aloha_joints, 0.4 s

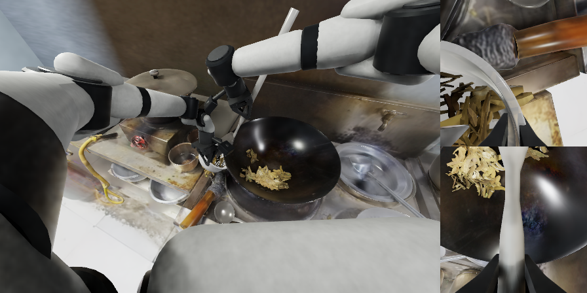R joints -87 10 -82 -83 -18 60 -98, 516 -36 349, 1 -40 -92, 100 8 -2, 15. L joints -73 23 -92 -66 8 -9 -75, 456 105 172, -36 2 -93, -71 65 29, 7. Torso joints 689. Base. Camera 65 55 678, 68 0 -73, -3 -100 -3
[-1.277, 0.406, -1.598, -1.157, 0.132, -0.164, -1.305, 0.07, -1.524, 0.178, -1.435, -1.454, -0.309, 1.055, -1.706, 0.17, 0.689, 0.000, 0.000, 0.000]

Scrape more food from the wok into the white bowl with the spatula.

[-1.280, 0.406, -1.595, -1.158, 0.134, -0.164, -1.305, 0.00, -1.550, 0.161, -1.456, -1.431, -0.265, 1.044, -1.685, 0.00, 0.689, 0.000, 0.000, 0.000]
